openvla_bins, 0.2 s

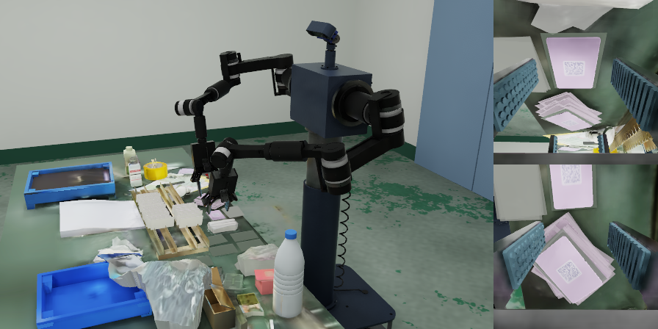R -156 113 2002, 10 98 17, -95 15 -28, 58. L -113 175 1923, -16 69 70, -93 14 -35, 66. Camera 866, 0 -94 -34

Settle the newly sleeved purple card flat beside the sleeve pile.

124 129 125 119 158 118 192 128 134 131 128 128 128 207
